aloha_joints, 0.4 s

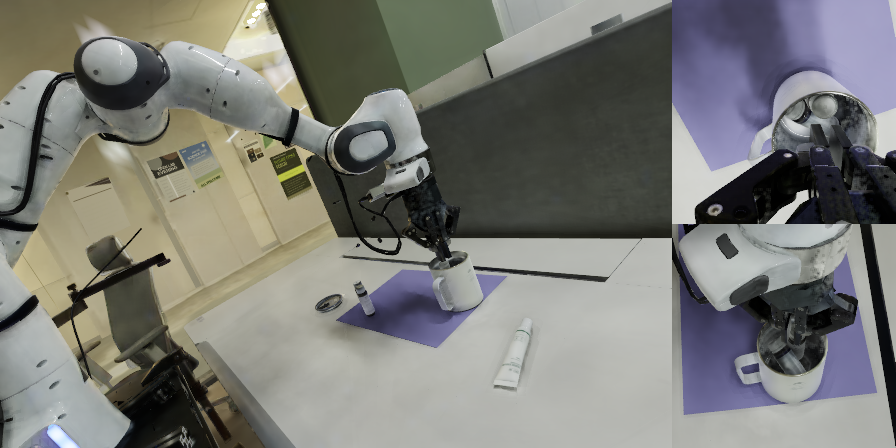R joints 1 51 -16 -88 21 136 83, 688 -149 117, 1 1 -100, 95 -31 1, 11. Camera 180 -693 407, 48 86 -19, 77 -51 -39
[0.022, 0.888, -0.279, -1.532, 0.358, 2.374, 1.450, 0.12]

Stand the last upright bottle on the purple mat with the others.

[0.014, 0.929, -0.276, -1.487, 0.350, 2.355, 1.450, 0.35]
